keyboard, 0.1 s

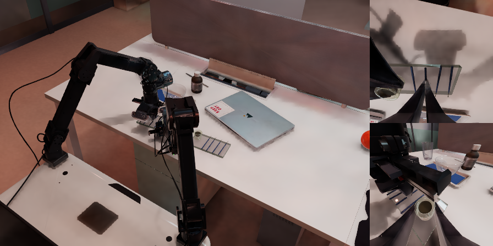R -77 911 1127, -25 28 93, 96 0 26, 35. L -132 916 1155, 2 100 1, -90 1 44, 3. Camera 940, 0 63 78, 100 0 0

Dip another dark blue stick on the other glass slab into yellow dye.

R> x8 L> x3
